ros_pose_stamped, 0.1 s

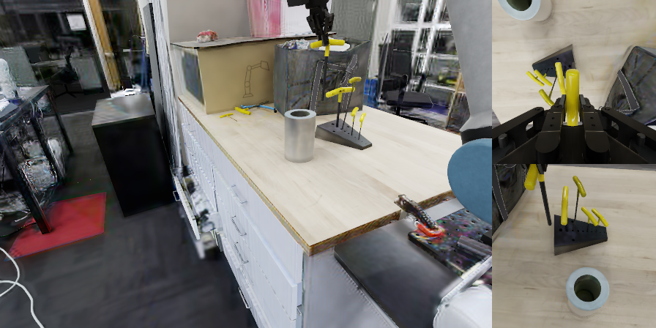R 721 -75 356, -3 -27 -96, 100 -8 0, 16. Camera -100 571 440, 82 -33 -48, -40 -91 -7
pose: {position: {x: 0.7207, y: -0.0754, z: 0.3556}, orientation: {x: 0.729, y: 0.670, z: -0.102, w: 0.091}}
gripper: {position: 0.0162}

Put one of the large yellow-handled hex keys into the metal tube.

pose: {position: {x: 0.7066, y: -0.0439, z: 0.3633}, orientation: {x: 0.704, y: 0.697, z: -0.105, w: 0.089}}
gripper: {position: 0.0001}
